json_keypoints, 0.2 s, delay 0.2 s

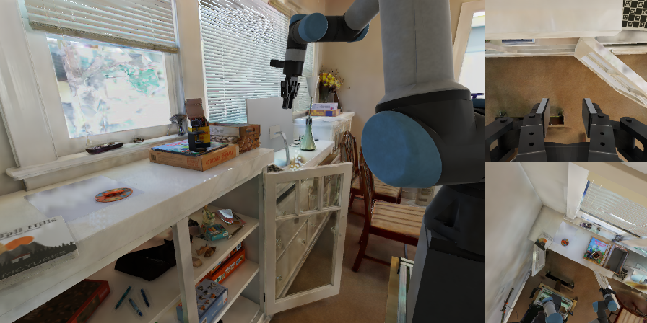R 520 -358 222, 14 2 -99, -1 -100 -2, 32. Camera 134 534 270, 54 -79 -28, -83 -56 -4
{"arm": {"points": [503.2, -360.2, 340.6, 520.5, -331.4, 222.5, 519.9, -383.7, 221.2]}}

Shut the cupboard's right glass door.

{"arm": {"points": [551.4, -472.8, 217.8, 572.8, -450.1, 99.0, 555.4, -499.5, 98.0]}}
